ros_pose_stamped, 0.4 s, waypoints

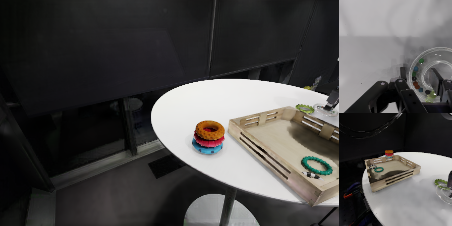R 474 -324 21, 14 8 -99, -1 100 8, 38. Camera 278 557 360, 77 -42 -48, -50 -86 -4
pose: {position: {x: 0.4744, y: -0.3239, z: 0.0210}, orientation: {x: -0.002, y: 0.997, z: 0.041, w: 0.068}}
gripper: {position: 0.0381}

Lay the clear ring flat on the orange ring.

pose: {position: {x: 0.4760, y: -0.3228, z: 0.0199}, orientation: {x: 0.000, y: 0.997, z: 0.037, w: 0.071}}
gripper: {position: 0.0000}
